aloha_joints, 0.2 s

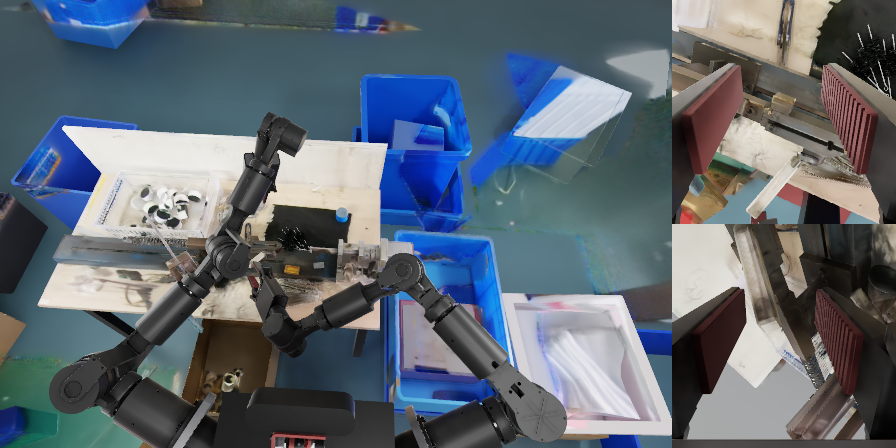R joints 17 107 -9 -75 38 71 -125, 410 222 214, 73 47 -49, -66 31 -68, 43. L joints -25 101 -147 -18 59 121 -37, 619 241 307, 5 25 -97, 31 -92 -23, 48. Camera -89 -45 1320, 53 2 -85, 6 -100 2
[-0.440, 1.760, -2.557, -0.306, 1.028, 2.115, -0.654, 0.57, 0.305, 1.862, -0.149, -1.308, 0.665, 1.247, -2.178, 0.50]

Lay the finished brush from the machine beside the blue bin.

[-0.440, 1.760, -2.557, -0.306, 1.028, 2.115, -0.654, 0.56, 0.287, 1.780, -0.124, -1.367, 0.712, 1.316, -2.357, 0.49]
